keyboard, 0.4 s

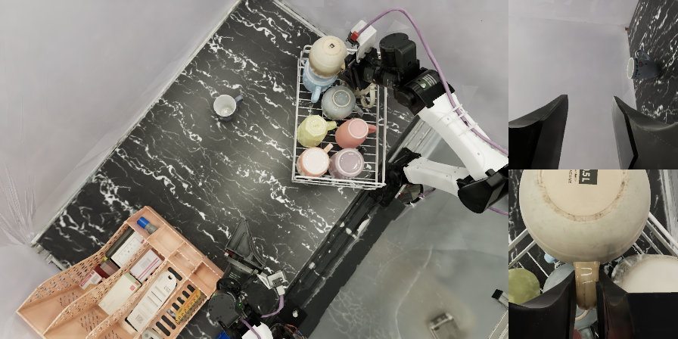R 243 855 384, -55 64 54, 72 4 70, 16. L -23 823 -27, 46 0 89, 10 99 -5, 39. Camera 1057, 0 99 13, 100 0 0

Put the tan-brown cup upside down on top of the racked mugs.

R> d2 f18 e1 x16
